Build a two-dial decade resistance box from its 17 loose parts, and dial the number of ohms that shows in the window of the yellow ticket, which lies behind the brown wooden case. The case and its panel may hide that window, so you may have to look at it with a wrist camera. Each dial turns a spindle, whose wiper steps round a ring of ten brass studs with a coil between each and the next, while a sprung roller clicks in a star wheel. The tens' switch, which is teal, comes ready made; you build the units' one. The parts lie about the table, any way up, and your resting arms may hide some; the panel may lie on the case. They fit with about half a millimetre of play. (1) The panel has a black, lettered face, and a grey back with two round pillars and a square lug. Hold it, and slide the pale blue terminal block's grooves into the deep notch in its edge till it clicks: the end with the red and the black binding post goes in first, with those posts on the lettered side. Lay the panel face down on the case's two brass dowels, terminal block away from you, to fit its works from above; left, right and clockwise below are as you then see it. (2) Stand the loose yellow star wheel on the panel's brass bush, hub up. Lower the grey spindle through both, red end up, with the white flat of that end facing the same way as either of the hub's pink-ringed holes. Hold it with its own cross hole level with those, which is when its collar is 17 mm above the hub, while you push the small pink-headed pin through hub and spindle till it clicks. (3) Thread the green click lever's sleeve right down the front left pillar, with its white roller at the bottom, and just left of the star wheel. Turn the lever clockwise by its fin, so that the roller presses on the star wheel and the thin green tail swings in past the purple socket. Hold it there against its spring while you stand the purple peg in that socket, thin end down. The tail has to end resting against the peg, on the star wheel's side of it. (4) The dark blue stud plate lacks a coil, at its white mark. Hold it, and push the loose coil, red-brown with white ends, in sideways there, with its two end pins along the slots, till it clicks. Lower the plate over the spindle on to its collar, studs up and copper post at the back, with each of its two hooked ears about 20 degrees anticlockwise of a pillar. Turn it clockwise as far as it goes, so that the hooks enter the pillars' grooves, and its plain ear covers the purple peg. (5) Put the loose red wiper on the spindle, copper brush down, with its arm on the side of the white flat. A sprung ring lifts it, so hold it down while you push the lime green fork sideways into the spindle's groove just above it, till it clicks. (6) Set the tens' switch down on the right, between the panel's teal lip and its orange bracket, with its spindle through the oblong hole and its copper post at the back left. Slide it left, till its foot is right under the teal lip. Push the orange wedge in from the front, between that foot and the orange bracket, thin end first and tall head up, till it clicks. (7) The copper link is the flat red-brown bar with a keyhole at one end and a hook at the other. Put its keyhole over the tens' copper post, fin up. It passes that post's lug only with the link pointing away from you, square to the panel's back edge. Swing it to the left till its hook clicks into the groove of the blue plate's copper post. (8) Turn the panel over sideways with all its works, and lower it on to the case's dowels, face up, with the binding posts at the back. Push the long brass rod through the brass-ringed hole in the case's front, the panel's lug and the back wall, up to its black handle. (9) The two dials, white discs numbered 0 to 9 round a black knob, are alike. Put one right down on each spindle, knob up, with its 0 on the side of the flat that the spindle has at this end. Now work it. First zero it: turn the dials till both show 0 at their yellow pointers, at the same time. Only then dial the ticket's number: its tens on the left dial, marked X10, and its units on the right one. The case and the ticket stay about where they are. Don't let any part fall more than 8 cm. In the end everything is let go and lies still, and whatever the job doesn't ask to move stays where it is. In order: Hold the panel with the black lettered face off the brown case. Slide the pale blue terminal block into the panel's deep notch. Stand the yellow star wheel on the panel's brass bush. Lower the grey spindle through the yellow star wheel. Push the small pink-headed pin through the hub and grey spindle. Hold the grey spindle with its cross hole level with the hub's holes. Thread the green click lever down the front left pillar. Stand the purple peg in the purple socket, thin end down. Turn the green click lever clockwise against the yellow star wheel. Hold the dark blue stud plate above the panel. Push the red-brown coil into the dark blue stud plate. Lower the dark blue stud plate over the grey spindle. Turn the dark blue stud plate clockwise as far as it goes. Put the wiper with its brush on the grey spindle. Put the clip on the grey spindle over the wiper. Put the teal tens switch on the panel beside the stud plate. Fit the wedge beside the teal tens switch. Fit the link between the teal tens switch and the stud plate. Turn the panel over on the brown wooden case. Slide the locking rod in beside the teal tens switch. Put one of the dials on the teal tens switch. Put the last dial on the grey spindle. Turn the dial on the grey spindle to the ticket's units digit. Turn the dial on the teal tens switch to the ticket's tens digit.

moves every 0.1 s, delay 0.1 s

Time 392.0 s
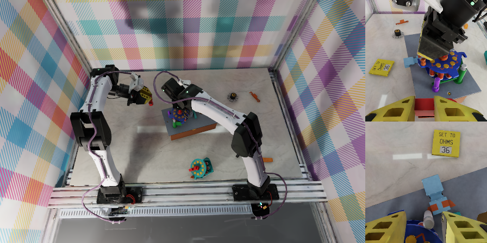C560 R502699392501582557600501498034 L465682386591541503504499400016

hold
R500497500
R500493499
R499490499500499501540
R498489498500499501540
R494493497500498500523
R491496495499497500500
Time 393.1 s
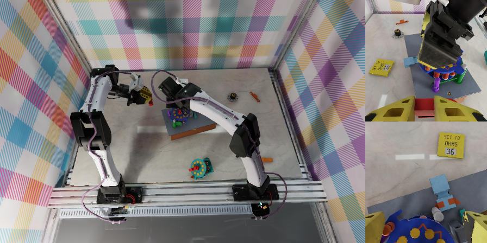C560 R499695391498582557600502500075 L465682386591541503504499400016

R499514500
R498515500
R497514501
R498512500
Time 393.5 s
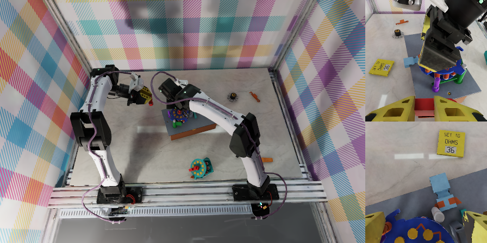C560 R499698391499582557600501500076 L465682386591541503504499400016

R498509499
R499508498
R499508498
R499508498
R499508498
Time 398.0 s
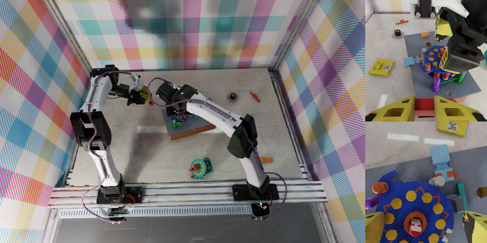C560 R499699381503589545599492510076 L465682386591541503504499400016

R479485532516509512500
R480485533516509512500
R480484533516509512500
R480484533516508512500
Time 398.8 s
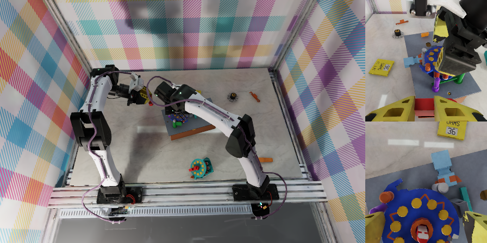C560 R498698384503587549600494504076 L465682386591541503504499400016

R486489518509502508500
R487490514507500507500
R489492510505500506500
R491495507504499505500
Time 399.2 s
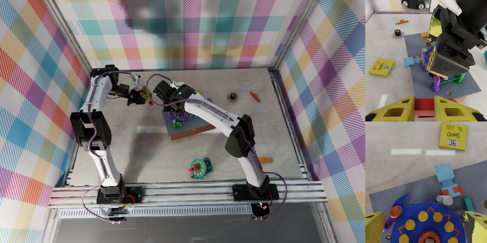C560 R495697387501584555600498502076 L465682386591541503504499400016

R494497504502499503500
R497499501
hold
R501501498
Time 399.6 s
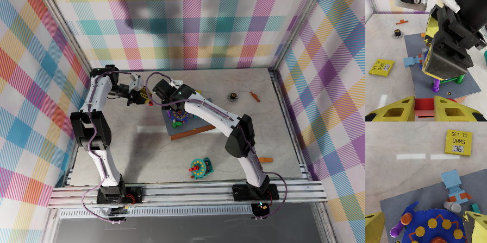C560 R493695389498582558600502501076 L465682386591541503504499400016

R501501498
R501501498
R501501498
R501501498
R501501498
R501501498
R501501498
R501501498
R506502499499500499514
R511504500498500499514
R510507499498500499508
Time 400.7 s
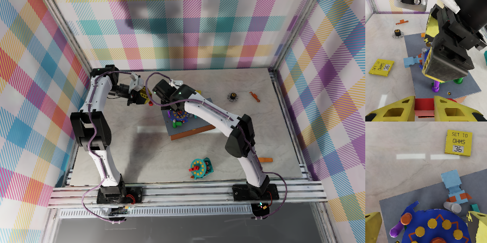C560 R494696389499582557600500502086 L465682386591541503504499400016

R507504500
R503499501501500504500
R500496501502500505500
R501492502503500506500
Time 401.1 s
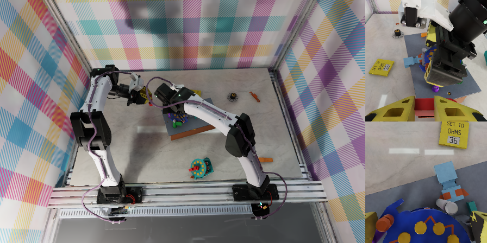C560 R496703388503584554600495502090 L465682386591541503504499400016

R502490501503500506500
R504489501502500505500
R505489500502500504500
R506489501501500504500
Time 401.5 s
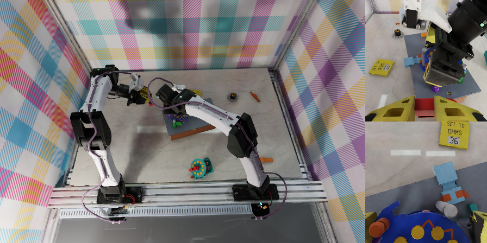C560 R497704389502583555600497502090 L465682386591541503504499400016

R507488502501499504500
R508488503501499503500
R508487504501499503500
R508487504502500503500
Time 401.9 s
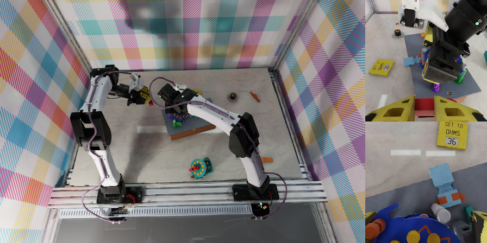C560 R499704389501583555600497502090 L465682386591541503504499400016

R510487504502500503500
R512486504502500503500
R514486504
R516486504
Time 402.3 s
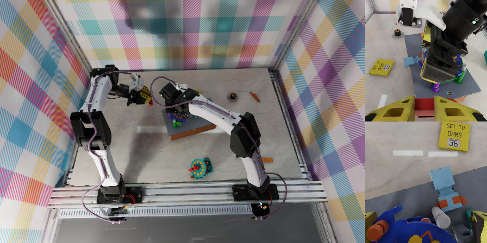C560 R499704391499583555600500503090 L465682386591541503504499400016

R518487503
R519487502
R520488501
R520488500
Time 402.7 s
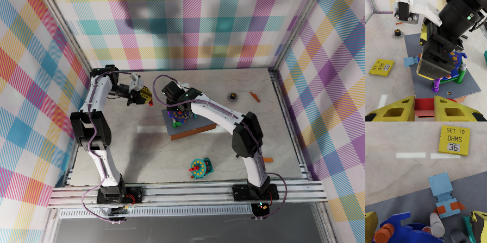C560 R501703393497582557600502503090 L465682386591541503504499400016

R519490498
R515490496
R512490496
R509491495
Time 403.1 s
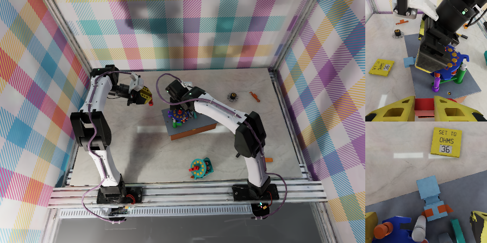C560 R504703393498582557600501502090 L465682386591541503504499400016

R508491495
R507492495
R507492496
R507492496
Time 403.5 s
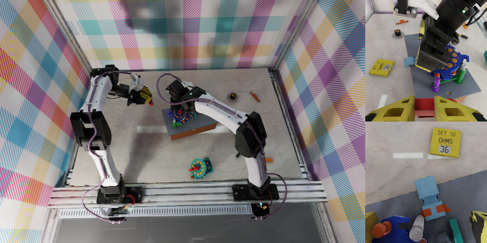C560 R504703393498582557600500502090 L465682386591541503504499400016

R506493496
R504494497
R502497497
hold
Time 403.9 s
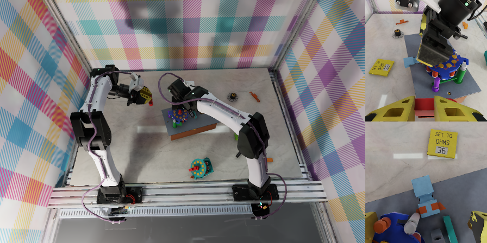C560 R506701393498582557600500502090 L465682386591541503504499400016

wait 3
R501500500
R502499500
R503499500
R504499499
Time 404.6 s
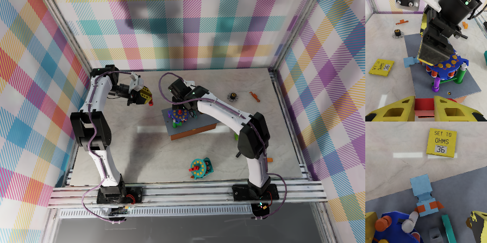C560 R507701392498583556600500502090 L465682386591541503504499400016

R504499499
R504499500
R502500501
hold
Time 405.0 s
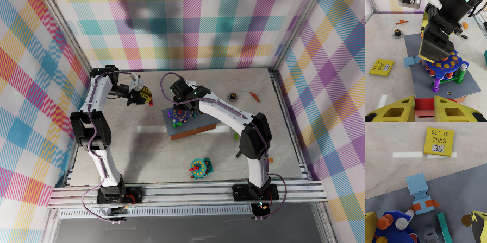C560 R508700392499583556600500502090 L465682386591541503504499400016

hold
hold
hold
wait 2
L500501501
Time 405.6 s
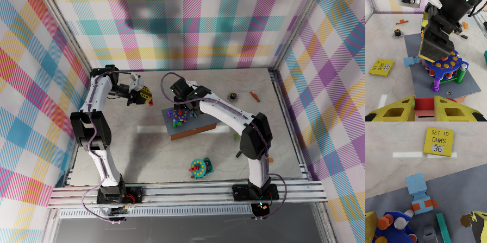C560 R509700392498583556600500502090 L465682386591541503504499400016

R499500501500501500508
R499500501500501500508
R499500501500500500505
hold
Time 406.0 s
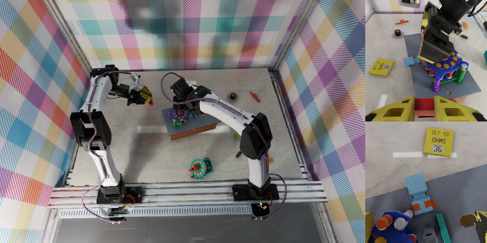C560 R509700392498583556600500502098 L465682386591541503504499400016

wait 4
R500497499
R500494498
R499487497 L510499500500502500490
R498480495499499500500 L520498500500504500490
R501474492 L534497499500507500490
R506475489499500500500 L542495499501508500490
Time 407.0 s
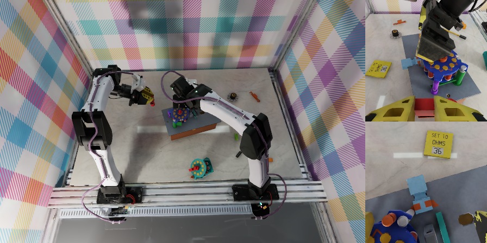C560 R508696392498582557600501502098 L469683386591541500501498400016

R509483488 L534494501502506500490
R522485485501501500488 L532493501502505500490
R532483484503502501488 L531493501502505500490
R540484482505502502493 L533493500501505500490
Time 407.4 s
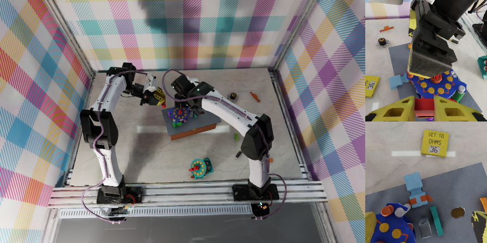C560 R512694389500584555600499502090 L481683384591540491492498400016

R541489486507502503487 L533494499501505500490
R538497487507502502487 L530495499501504500490
R534502488507501502493 L525496500502503500490
R531504489508501502487 L521498502502502500490
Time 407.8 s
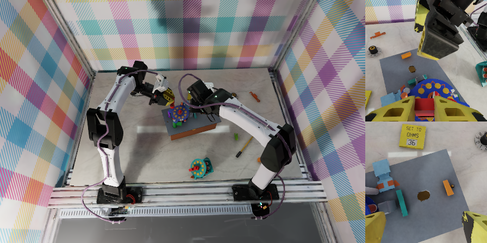C560 R527693382501583556600499499074 L491682383590540485485497401016

R532505488509501502487 L518499503503502500490
R531506488509501503493 L516500504
R530507488509501503487 L513502506
R528509488510502502487 L510503506
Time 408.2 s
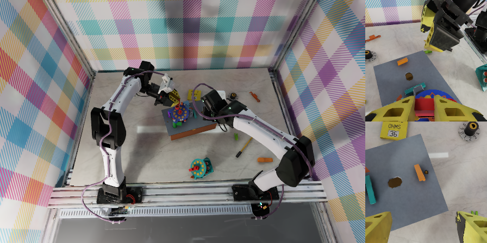C560 R539697375502581559600499498059 L497683382590540482482497402016

R526512487509501502493 L507505506
R526515487509501501487 L504506505
R527516488509502501487 L503505504
R526516488509502501493 L502504503
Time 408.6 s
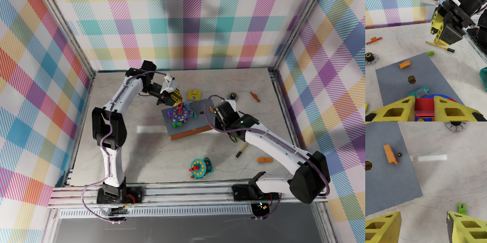C560 R550703368503579562600499496040 L499683383590539483482499402016

R524518489509502501500 L502505502
R524519489510502501500 L501505502
R523521489509502501500 L501505501
R522522489509503500500 L501504501
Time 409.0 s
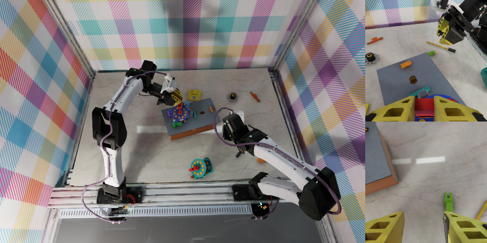C560 R559712361504576564600500495037 L499683383590540483482499402016

R520523490509503500500 L501503501
R516519493509502500500
R515517496509502500500
R511513500509502500500
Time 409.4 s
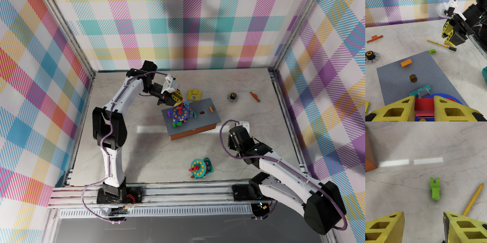C560 R566721355505575566600500493037 L499684383590541484482499402016

R510513500508502500500
R506506503507502500500
R505504505507502500500
R503504506506502500500
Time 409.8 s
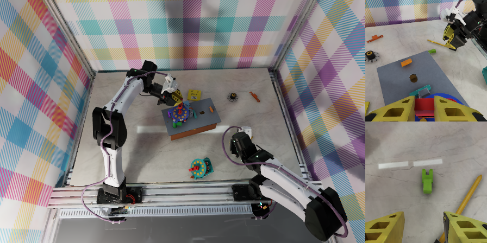C560 R568727353505573568600500493037 L499684384590541484483499402016

R504506505506502500500
R504506504505502499500
R504503505505502499500
R503503505505502499500
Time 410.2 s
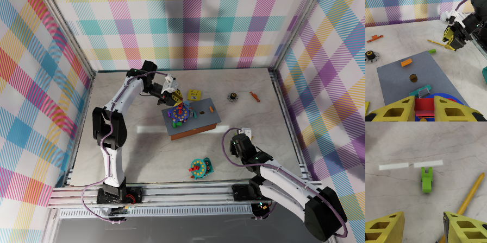C560 R569729353505572569600500493037 L499684384590541484483499402016

R503505505505502499500
R503508504504502499500
R503506504504502499500
R502502505504502499500
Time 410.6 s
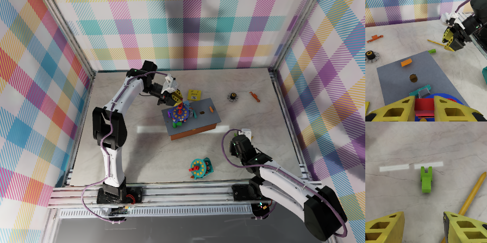C560 R569731353505571570600501493037 L499684384590541484483499402016

R502499505504502500500
R502499504504502500500
R502499504504502500500
R502499504504502499500
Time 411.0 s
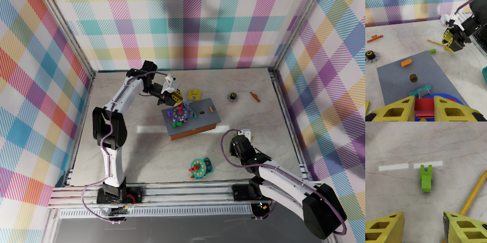C560 R569732353505571570600501492037 L499684384590541484483499402016

R502499503503502499500
R502499502
R502500501
hold
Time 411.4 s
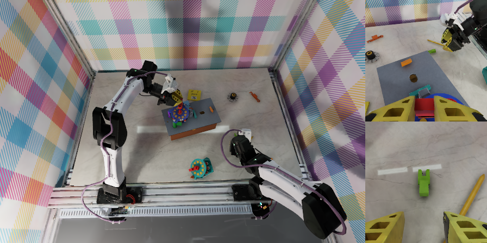C560 R570731354507569572600500491037 L499684384590541484483499402016

hold
hold
hold
R500505505500499500493
R501509510500499500493
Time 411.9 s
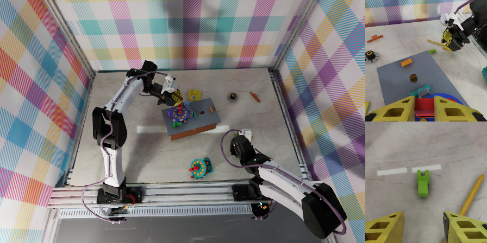C560 R570731354507569572600500490034 L499684384590541484483499402016

R500512516
R497511518502497502500
R492506519504495504500
R489501518505495505500
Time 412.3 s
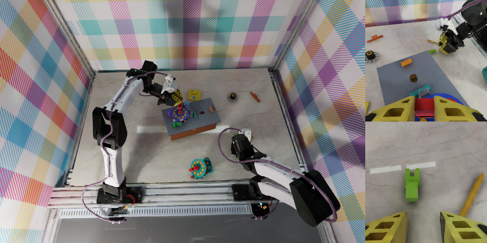C560 R573738357512571570599496487031 L499684384590541484483499402016

R489499516505495504500
R490500514504495504500
R492501512503496504500
R492502510502496503500
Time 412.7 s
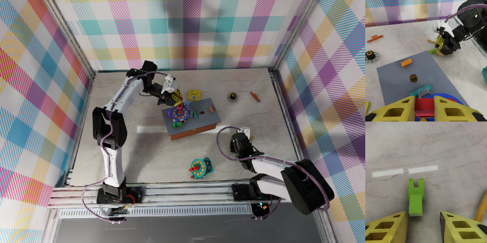C560 R572738361510569572599498488031 L499684384590541484483499402016

R492502509501496503500
R493504508500495503500
R494504505499496502500
R493504502498495502500
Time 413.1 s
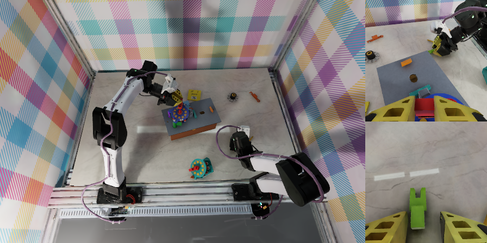C560 R572739363510566574599499488031 L499684384590541484483499402016

R493504499497495502500
R493504499497495502500
R493504499497495502500
R493504499497496502500
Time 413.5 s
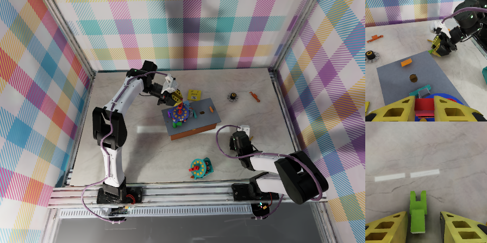C560 R572739364509566575599499488031 L499684384590541484483499402016

R494504498497496501500
R495503498497497501500
R496503498497497501500
R497503498498498501500
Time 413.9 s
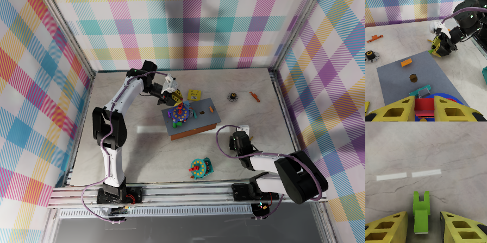C560 R571739364507566575600500490031 L499684384590541484483499402016

R498503498
R499503497
R499503498
R499503497
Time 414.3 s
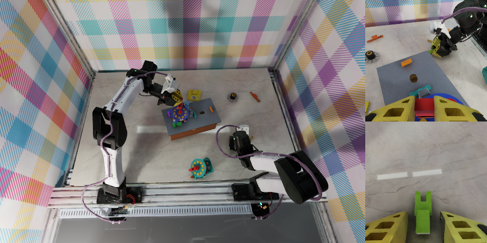C560 R571739364506566574600500491031 L499684384590541484483499402016

R499503498
R499503497
R499503497
R500503497
R501503498
R500503498
R499503498
R500503498498500500470
R500503498498500500470
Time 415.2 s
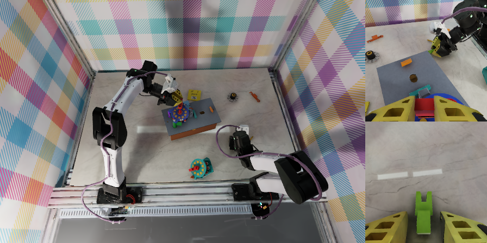C560 R570739364506567574600501492016 L499684384590541484483499402016

R501502498499500500485
R501502498499500500485
R501502498499501499485
R500501498
R501502498
R502501499
